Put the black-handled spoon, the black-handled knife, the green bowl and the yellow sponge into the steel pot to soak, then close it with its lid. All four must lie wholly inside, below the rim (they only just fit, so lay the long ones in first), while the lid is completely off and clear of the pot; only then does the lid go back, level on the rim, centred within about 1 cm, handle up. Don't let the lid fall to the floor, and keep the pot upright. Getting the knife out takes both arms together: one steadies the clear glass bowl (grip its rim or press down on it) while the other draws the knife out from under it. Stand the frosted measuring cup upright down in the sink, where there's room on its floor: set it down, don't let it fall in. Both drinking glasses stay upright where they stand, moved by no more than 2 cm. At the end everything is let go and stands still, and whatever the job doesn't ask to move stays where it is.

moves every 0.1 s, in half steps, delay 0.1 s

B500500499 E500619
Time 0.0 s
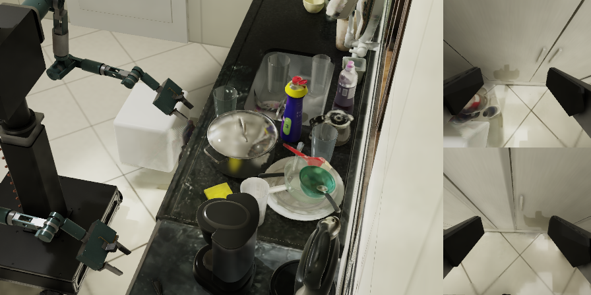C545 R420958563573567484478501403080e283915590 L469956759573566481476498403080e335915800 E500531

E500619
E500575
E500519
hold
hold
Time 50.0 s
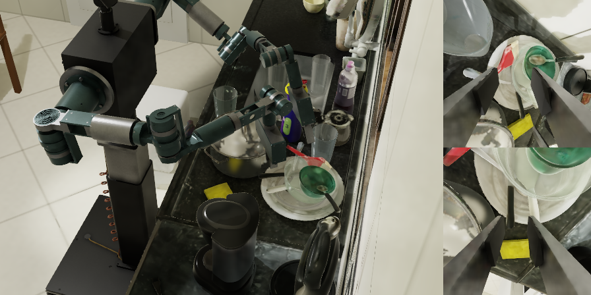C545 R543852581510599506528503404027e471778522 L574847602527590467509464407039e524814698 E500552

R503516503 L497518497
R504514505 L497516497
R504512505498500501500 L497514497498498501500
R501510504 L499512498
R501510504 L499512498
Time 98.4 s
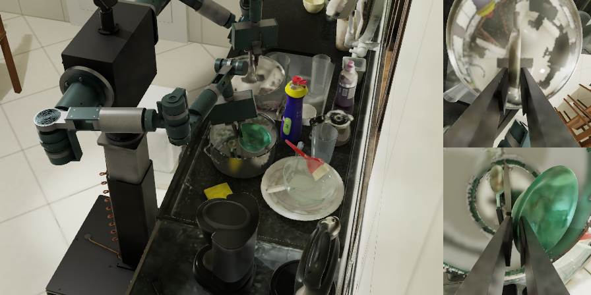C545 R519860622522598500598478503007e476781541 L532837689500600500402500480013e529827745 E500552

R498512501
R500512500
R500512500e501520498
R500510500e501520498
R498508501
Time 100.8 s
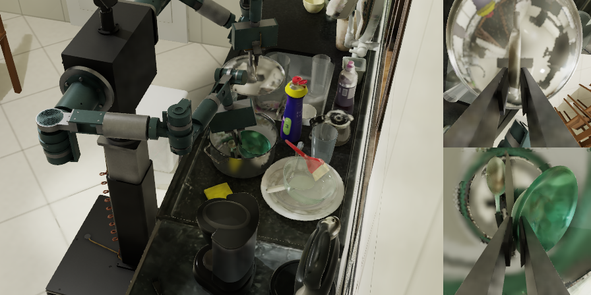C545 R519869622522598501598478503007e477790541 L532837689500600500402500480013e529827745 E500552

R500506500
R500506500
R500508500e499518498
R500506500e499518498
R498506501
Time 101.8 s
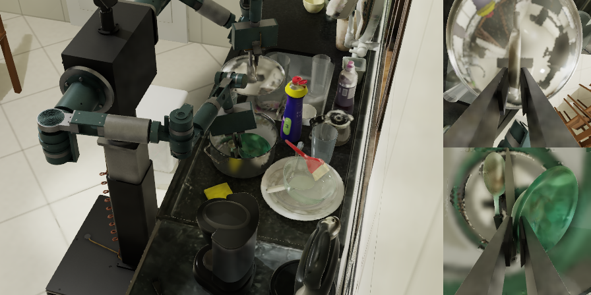C545 R519873622522598501598478503007e477793541 L532837689500600500402500480013e529827745 E500552

R500500500
hold
hold
R500500500500500500524
R500500500500500500524
R500500500500500500507
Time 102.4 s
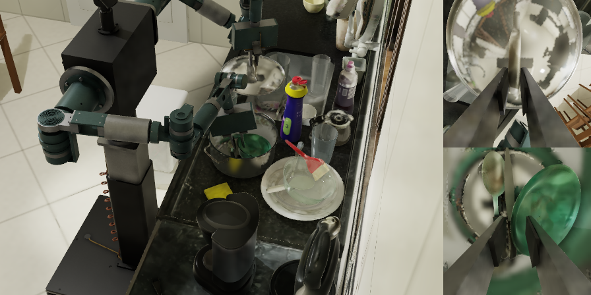C545 R519873622522598501598478503027e477794541 L532837689500600500402500480013e529827745 E500552

hold
hold
hold
R489454499500500500525
R479408500500500500525
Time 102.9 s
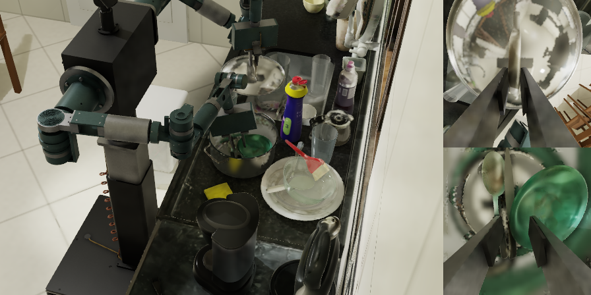C545 R519872622521598500598479503040e477792541 L532837689500600500402500480013e529827745 E500552

R480394502501500498531
R479394500501500498525
R489438499500500500506
R501484502
hold
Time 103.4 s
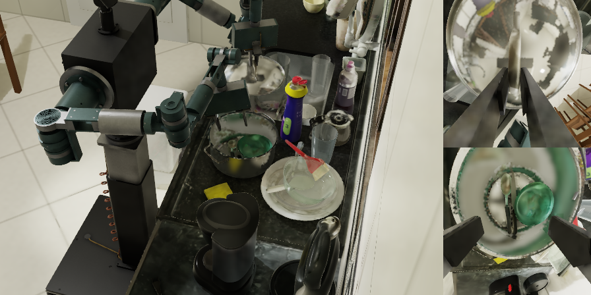C545 R514850622522598501598478503081e476782539 L532837689500600500402500480013e529827745 E500552

hold
hold
R502502491498498501500e498500494
R503502468497494503500e496502474
R506502436496488507500e491504448
R506506408495484510500e483504428
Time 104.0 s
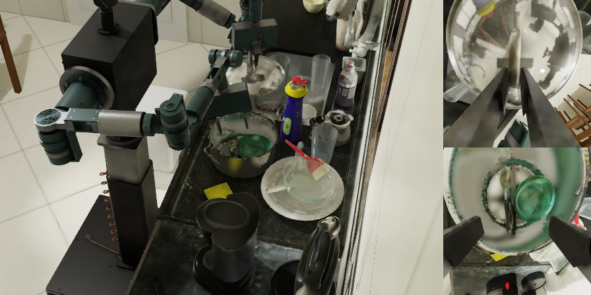C545 R515850617520598500598480507081e475782535 L532837689500600500402500480013e529827745 E500552

R503508391495480512500e477506415
R496508380496478514500e468508407
R489508376498478513500e462508407
R483508380500478515500e457508411
R479508392500480515500e456508421
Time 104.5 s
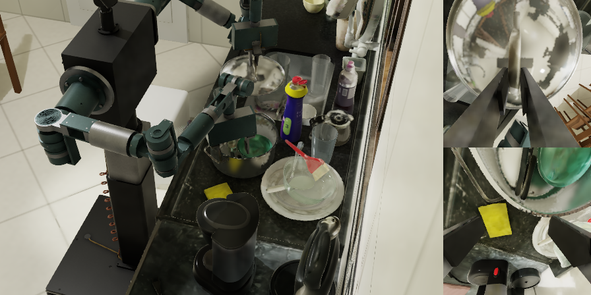C545 R513852587508600499595492529081e468783514 L532837689500600500402500480013e529827745 E500552

R477506409501482510500e460506435
R482504430500486508500e466506449
R488502460501492504500e479504473
R496500487e490500488
R499500496
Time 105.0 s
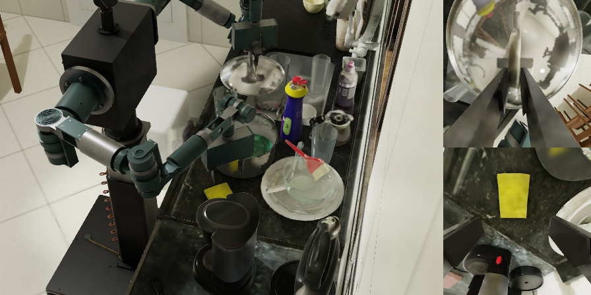C545 R509854569501600500591499542081e459786499 L532837689500600500402500480013e529827745 E500552

hold
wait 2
R502546499501502502500e504522501
R502630499e506562500
R496644499e504568501
R492570500e502534501
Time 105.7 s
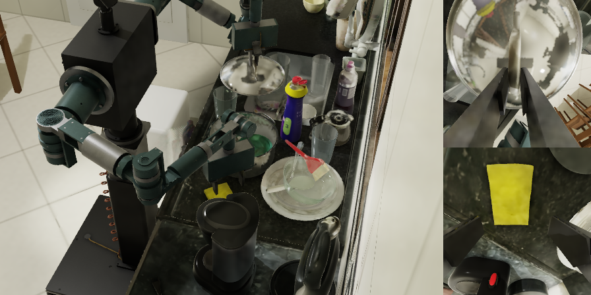C545 R509870568500600501591500541081e459791499 L532837689500600500402500480013e529827745 E500552

R496514501
hold
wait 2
R497510497
R493522492498502499500
R495524491
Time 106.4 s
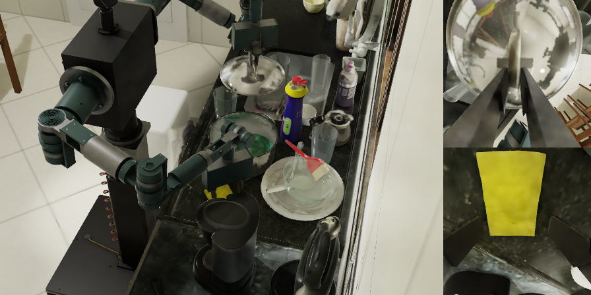C545 R508877568500600501591500541081e460796499 L532837689500600500402500480013e529827745 E500552

R496516493500502500500
R497518497
R500526500
R500528500
R498524501
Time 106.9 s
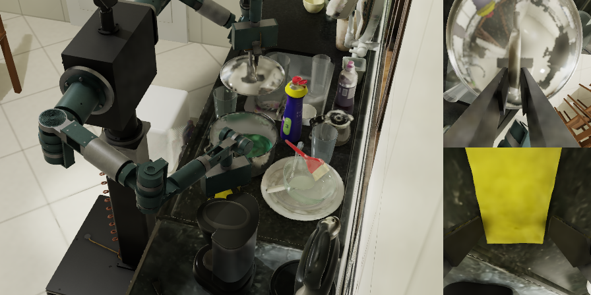C545 R507883567500600500592500540081e459798498 L532837689500600500402500480013e529827745 E500552

R498512501
hold
R499500498500500500495
R500500500500500500495
R500500500500500500495
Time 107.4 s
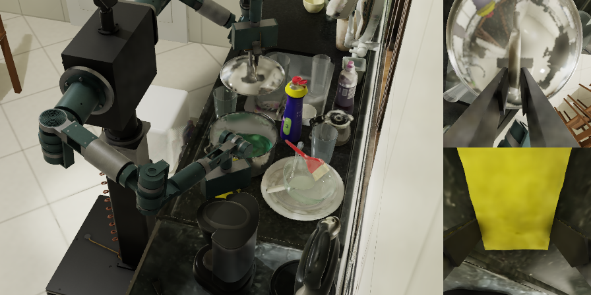C545 R507885567500600500592500540078e459800498 L532837689500600500402500480013e529827745 E500552

R500500500500500500495
R500500500500500500495
R500500500500500500495
R500500500500500500495
R500500500500500500495
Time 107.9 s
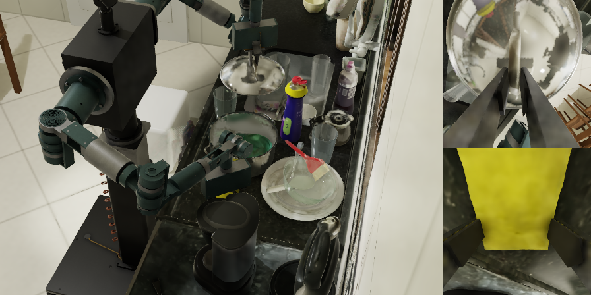C545 R507885567500600500592500540072e459799498 L532837689500600500402500480013e529827745 E500552

R500500500500500500495
R500454500500500500508
R500408500
R506394507
R507394508
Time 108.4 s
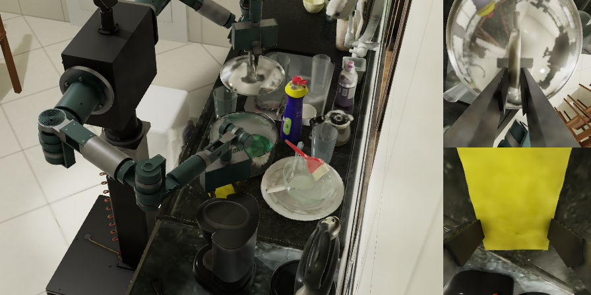C545 R507874567499600500592501540072e459794498 L532837689500600500402500480013e529827745 E500552

R506392513
R506396513
R505440509
R503486503
hold
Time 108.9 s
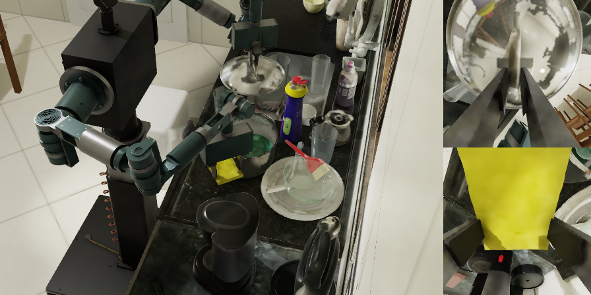C545 R508851570500600500592500540072e460783500 L532837689500600500402500480013e529827745 E500552

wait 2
R502500499e501500502
R503498503500506500500e504498505
R507498508500512500500e507498510
R510500514500516500500e511500516
R514500519500522500500e514500519
R515500523500526500500e515500523
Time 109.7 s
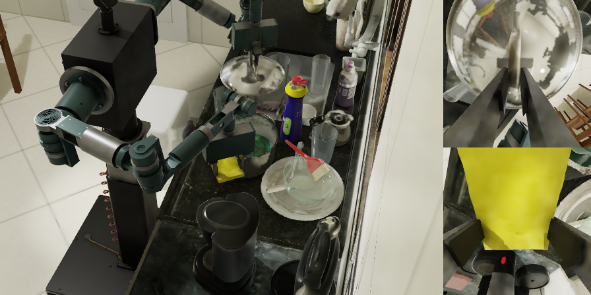C545 R509851572500600500596500530072e461783502 L532837689500600500402500480013e529827745 E500552

R516498527500530500500e518500526
R520498532500532500500e519500530
R520500534500536500500e520500532
R519500536500540500500e518500534
R520500540499542498500e519500536
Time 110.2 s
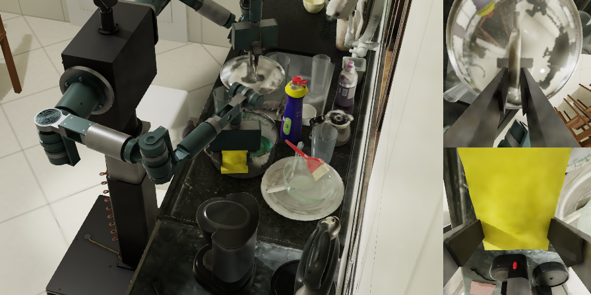C545 R514851580500600500600500497072e466783510 L532837689500600500402500480013e529827745 E500552

R521498544501544498500e520500540
R519498544502544499500e519500542
R517500545501546502500e519500544
R516500547500548500500e518500547
R517500549500548500500e518500547
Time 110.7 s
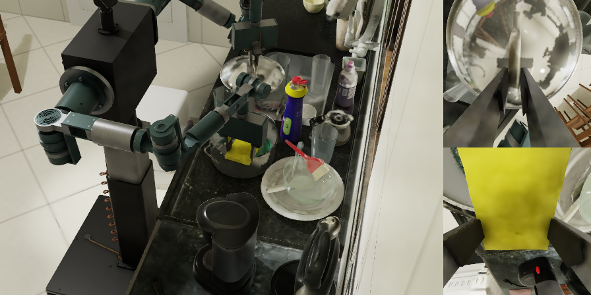C545 R520851591500600500589500454072e471783521 L532837689500600500402500480013e529827745 E500552

R515502550502548499500e516502547
R513502550502548499500e514502546
R510502549500546500500e512500549
R510502547500544500500e510500549
R507502546501544502500e510502547
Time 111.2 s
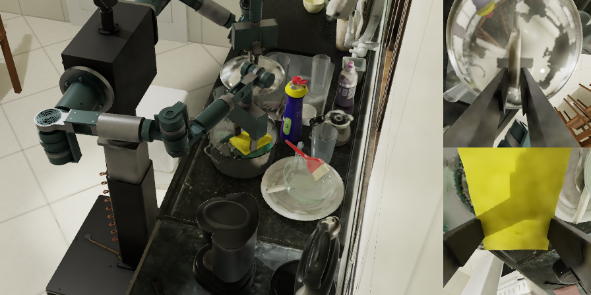C545 R523851604500600500558500418072e475783534 L532837689500600500402500480013e529827745 E500552

R507502544501542502500e507502546
R504502543500540500500e506500542
R504502541500538500500e505500538
R503502537500534500500e503502537
R501502533500530500500e503502532
